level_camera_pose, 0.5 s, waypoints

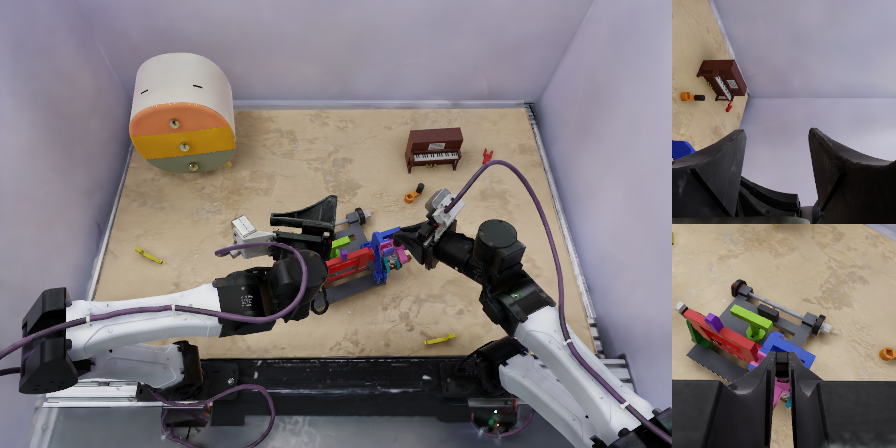R 132 753 400, -75 20 63, 64 0 76, 11. L -14 664 394, 8 14 99, 10 -99 13, 52. Camera 966, 0 87 49, 100 0 0
R533688350425520563564500576011 L496666349508514599510401513052

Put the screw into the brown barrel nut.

R533692350425521563564499576000 L496666349508513599510401513053
